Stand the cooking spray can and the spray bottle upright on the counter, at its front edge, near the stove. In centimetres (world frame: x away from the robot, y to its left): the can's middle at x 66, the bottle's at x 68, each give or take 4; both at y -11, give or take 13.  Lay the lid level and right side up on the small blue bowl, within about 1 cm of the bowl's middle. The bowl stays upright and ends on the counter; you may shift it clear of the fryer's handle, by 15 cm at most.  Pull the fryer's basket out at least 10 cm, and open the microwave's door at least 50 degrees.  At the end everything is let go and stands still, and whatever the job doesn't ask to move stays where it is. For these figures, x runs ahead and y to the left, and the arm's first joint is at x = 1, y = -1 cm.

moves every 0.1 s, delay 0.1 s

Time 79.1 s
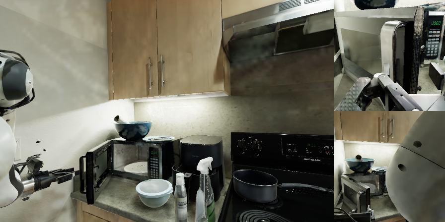C499 R382573458562500578578500438061e385479345

R499501501
R499501501
R499501501
R499501501
R499501501
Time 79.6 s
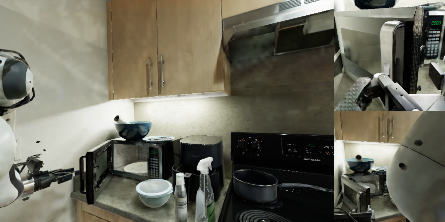C499 R383573458562500579579500438061e385479345

R499501501
R499501501
R499501501
R499501501
R499501501
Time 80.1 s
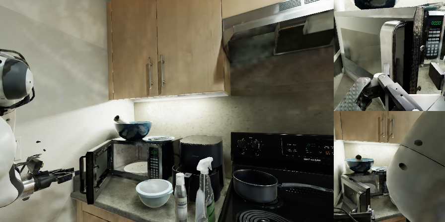C499 R383573458562500579579500438061e385479345

R499501501
R499501501
R499501501
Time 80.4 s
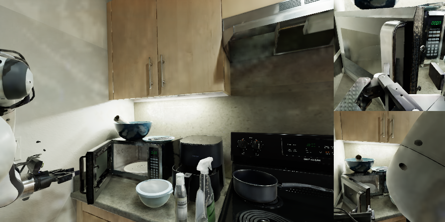C499 R382573458562500579579500438061e385479345

done
